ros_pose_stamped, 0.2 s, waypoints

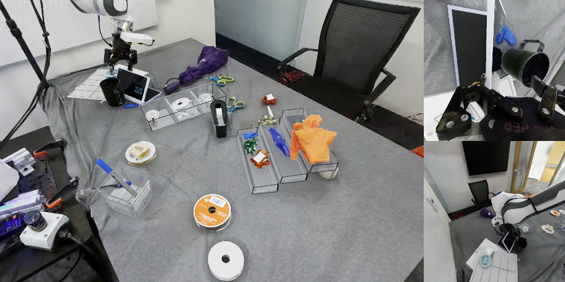R 514 312 106, -35 -14 -93, -87 -31 38, 88. Camera 284 -741 613, 39 62 -68, 82 -58 -5
pose: {position: {x: 0.5141, y: 0.3116, z: 0.1056}, orientation: {x: 0.803, y: -0.564, z: -0.103, w: 0.163}}
gripper: {position: 0.0883}

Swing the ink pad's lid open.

pose: {position: {x: 0.4850, y: 0.2989, z: 0.1147}, orientation: {x: 0.801, y: -0.572, z: -0.102, w: 0.144}}
gripper: {position: 0.0884}
